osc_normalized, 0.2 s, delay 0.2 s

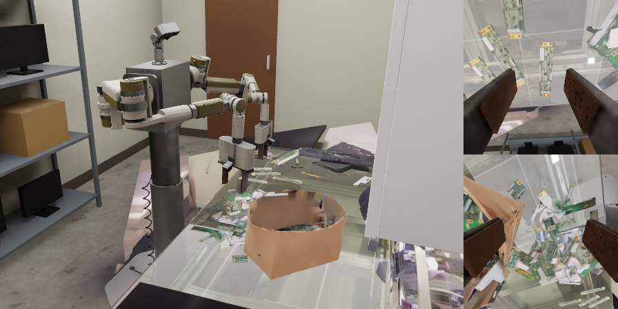R 458 -309 259, -6 0 -100, -92 39 6, 84. L 383 331 145, -2 0 -100, -8 -100 0, 50. Camera 950 -1676 906, -32 88 -34, 94 34 0

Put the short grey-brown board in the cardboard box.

[-0.326, 0.215, -0.380, -0.036, 0.006, 0.158, -1.00, 0.000, 0.000, 0.000, 0.000, 0.000, 0.000, -0.20]
